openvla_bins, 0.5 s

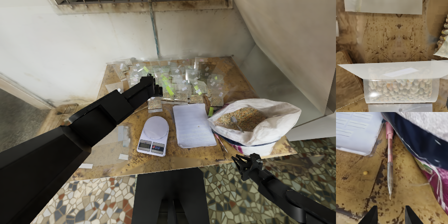R 351 236 551, -28 -34 90, 94 -31 17, 24. L -107 -103 704, -4 28 96, 100 -7 6, 99. Base. Camera 642, 0 -51 -86

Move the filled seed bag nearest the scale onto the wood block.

126 131 130 128 128 129 63 137 129 128 127 132 127 253 128 128 128
